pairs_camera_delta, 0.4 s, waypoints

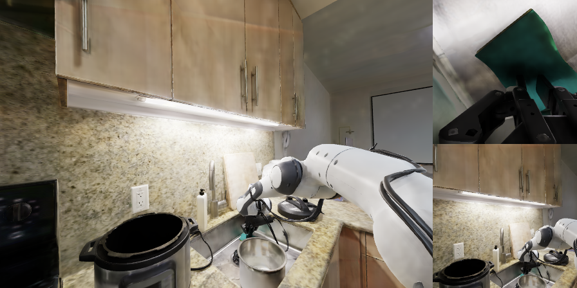R 206 572 940, -7 98 19, -91 2 -42, 16. Camera 588, -2 -100 1

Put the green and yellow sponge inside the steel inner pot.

position x=+0 y=+7 z=-49 rotation rx=-3.5 ry=+0.1 rz=-1.2 grip=-1
